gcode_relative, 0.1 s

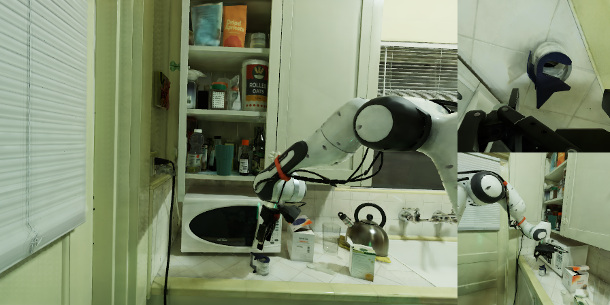R 649 26 113, 13 10 -99, -60 80 0, 88. Camera -80 524 511, 91 -41 -4, -41 -91 4

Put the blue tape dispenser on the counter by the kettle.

G91 G1 X0.1 Y-0.4 Z-15.4 A0.1 B0.0 C0.3 S88.1
